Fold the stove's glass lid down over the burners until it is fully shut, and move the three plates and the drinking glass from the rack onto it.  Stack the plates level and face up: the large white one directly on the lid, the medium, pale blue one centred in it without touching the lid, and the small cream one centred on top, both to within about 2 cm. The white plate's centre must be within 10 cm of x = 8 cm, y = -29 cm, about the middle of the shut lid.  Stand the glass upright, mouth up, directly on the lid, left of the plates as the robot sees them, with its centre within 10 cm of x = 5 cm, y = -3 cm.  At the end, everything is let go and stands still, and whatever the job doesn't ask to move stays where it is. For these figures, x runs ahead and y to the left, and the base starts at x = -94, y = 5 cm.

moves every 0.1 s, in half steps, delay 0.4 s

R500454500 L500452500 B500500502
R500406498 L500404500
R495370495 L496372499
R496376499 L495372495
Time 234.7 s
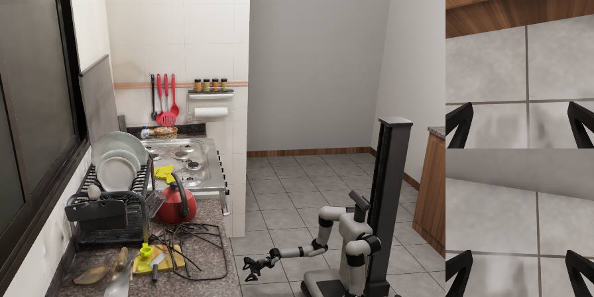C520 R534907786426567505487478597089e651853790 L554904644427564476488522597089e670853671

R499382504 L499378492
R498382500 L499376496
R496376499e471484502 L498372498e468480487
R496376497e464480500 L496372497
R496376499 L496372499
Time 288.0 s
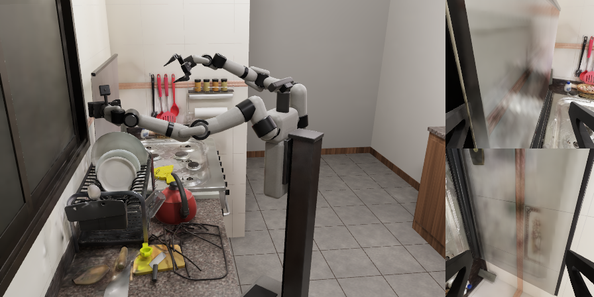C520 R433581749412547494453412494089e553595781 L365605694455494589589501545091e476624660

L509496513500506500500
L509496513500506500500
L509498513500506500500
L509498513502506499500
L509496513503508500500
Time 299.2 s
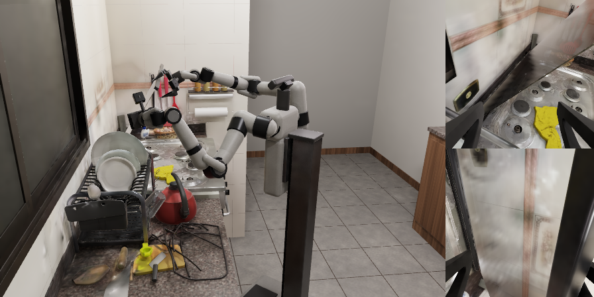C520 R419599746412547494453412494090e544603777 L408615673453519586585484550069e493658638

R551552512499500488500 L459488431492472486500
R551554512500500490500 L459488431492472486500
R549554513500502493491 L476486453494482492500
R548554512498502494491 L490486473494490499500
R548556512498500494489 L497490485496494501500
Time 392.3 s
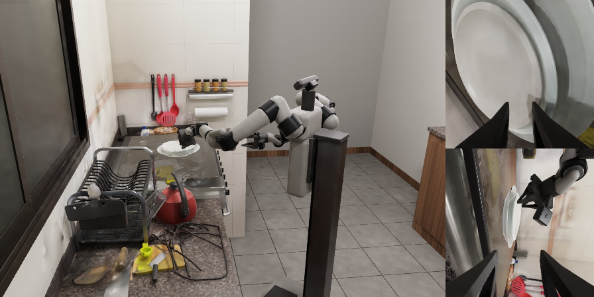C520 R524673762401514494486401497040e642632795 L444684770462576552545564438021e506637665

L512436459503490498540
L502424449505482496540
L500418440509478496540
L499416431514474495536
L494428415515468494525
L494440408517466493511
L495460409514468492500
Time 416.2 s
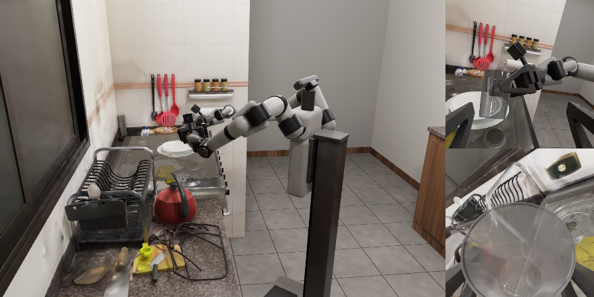C520 R455652745423519439457556571067e578635785 L467635708498484599598480499087e534597621

R487524480541502502490
R488528477538502501490
R490530480536502501490
R490538483530502500490
R489542486524502499490
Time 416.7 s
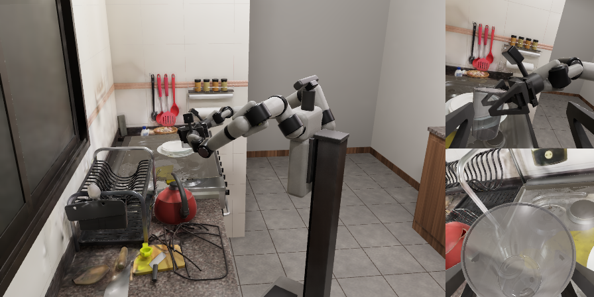C520 R453660740422538450458528587067e574631782 L467634708498484599598480499087e534597621

R490548487514502499490
R490550487508500501490
R493534490
R496536495e496526491
R496530495e496526491
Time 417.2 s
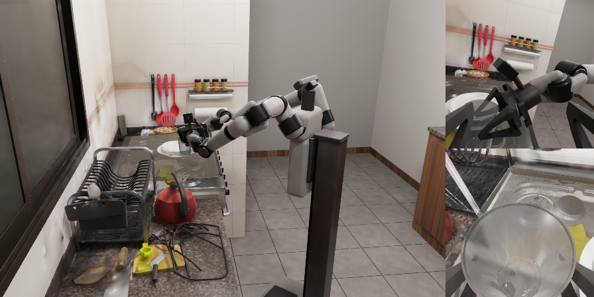C520 R450668735421549463460504591067e569629777 L467634708498484599598481499087e534597621

R495528494
R496520498
R498514497
R498516494
R498520494
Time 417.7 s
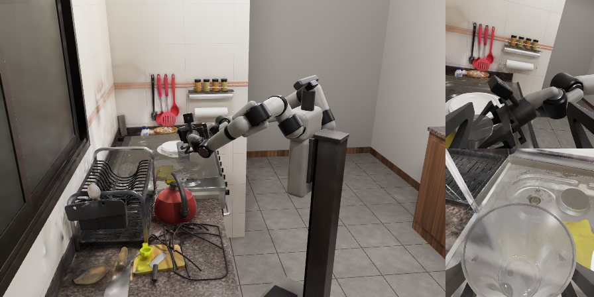C520 R449677734421550464460501591067e568633774 L467634708498484599598481499087e534597621

R498518494
R500520497
R501520494
R501516494
R502510496
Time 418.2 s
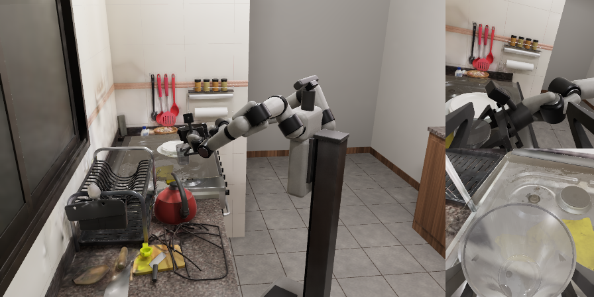C520 R448679734421550465460501592067e567635773 L467634708498484599598481499087e534597621

R500506497
R500506497
R500506497
R502504496
R502504496
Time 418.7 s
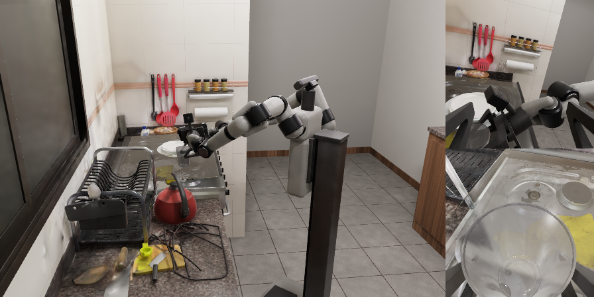C520 R448682734421550465460502592067e567637773 L467634708498484599598481499087e534597621

hold
hold
hold
R500502500
R500504500
R500504500500500500523
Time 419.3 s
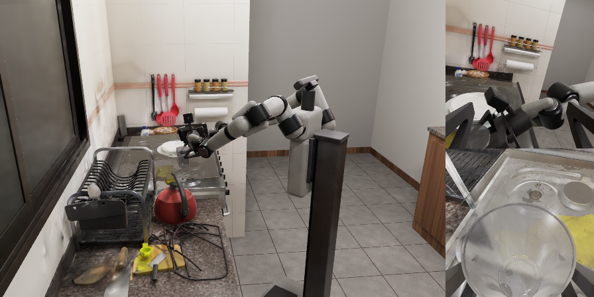C520 R448683733421550464460502592067e567637773 L467634708498484599598481499087e534597621

R500502500502500499523
R501504502500500497519
R502504503
R502504503
R502504503
R501504504
R514494509
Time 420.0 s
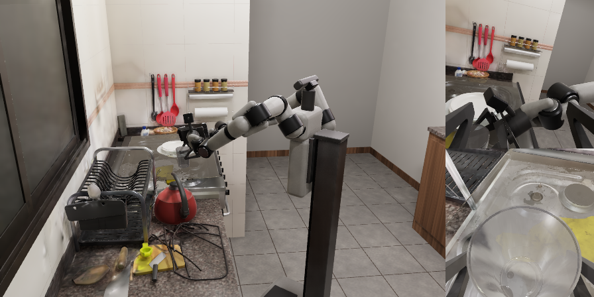C520 R448682733421549464459501591088e567637772 L467634708498484599598481499087e534597621

R527484513
R533478518
R532480526
R538478524
R541476525
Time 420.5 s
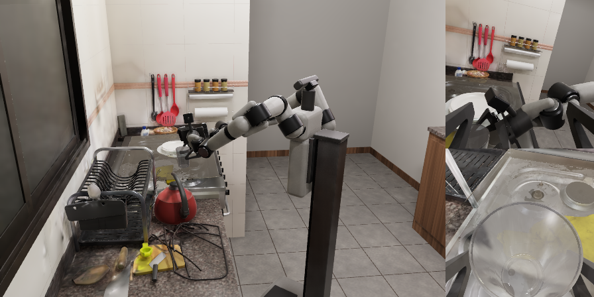C520 R450682732421550463459502591088e568637774 L467634708498484599598481499087e534597621

R543472525
R542476526
R535480524
R529484519e528498521
R523486515e523500518
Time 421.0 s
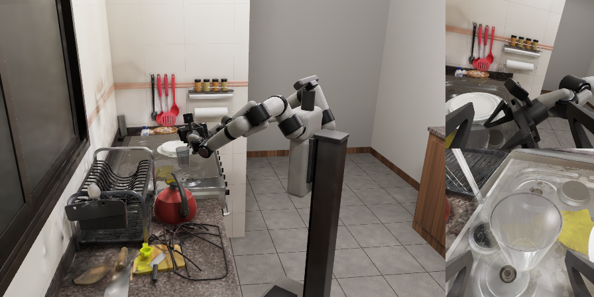C520 R458676736421549463459502591088e575634782 L467634708498484599598481499087e534597621

R517486513
R512488516
R511486512
R510484507
R509484508
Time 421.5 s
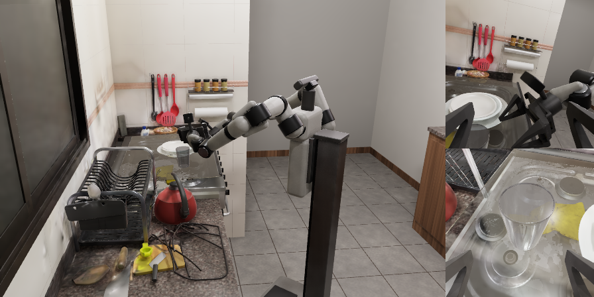C520 R466672740422550463458502591088e582632787 L467634708498484599598481499087e534597621

R510484510
R506488508
R502490506
R498492504
R498492504
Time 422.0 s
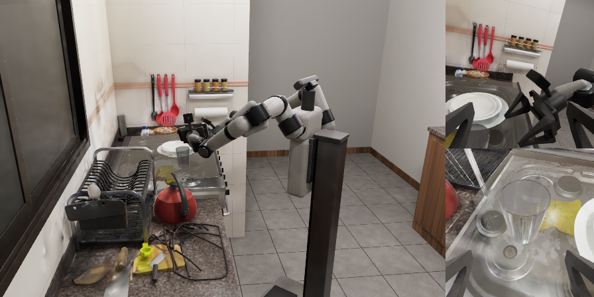C520 R469671741422550463458502591088e585631789 L467634708498484599598481499087e534597621

R498492501
R497492502
R498492501
R498494501
hold
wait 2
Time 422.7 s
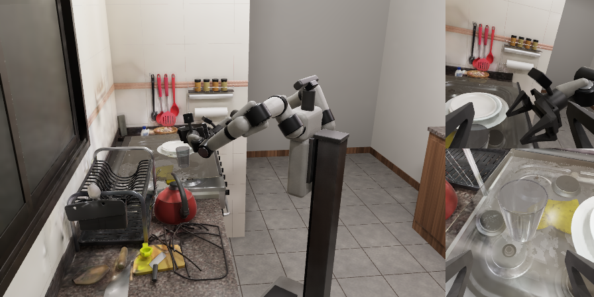C520 R470670742422550464459502591088e586630790 L467634708498484599598481499087e534597621

hold
hold
hold
hold
hold
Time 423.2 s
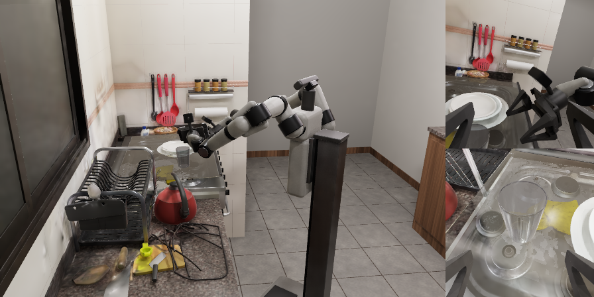C520 R470670742421550464459502591088e586630790 L467634708498484599598481499087e534597621

hold
hold
hold
hold
hold
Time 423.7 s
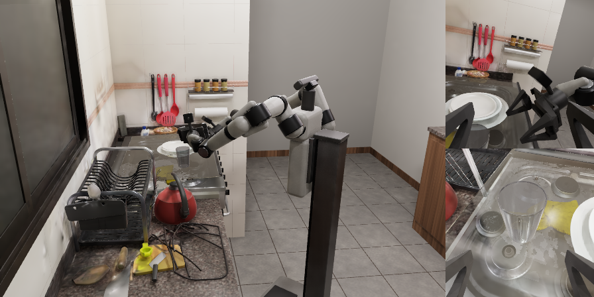C520 R470670742421550464459502591088e586630790 L467634708498484599598481499087e534597621

hold
hold
hold
hold
hold
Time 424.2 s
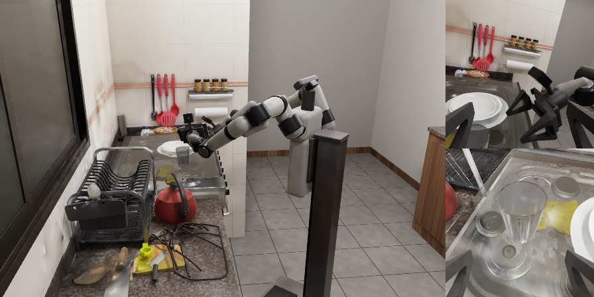C520 R470670742421550464459502591088e586630790 L467634708498484599598481499087e534597621

done
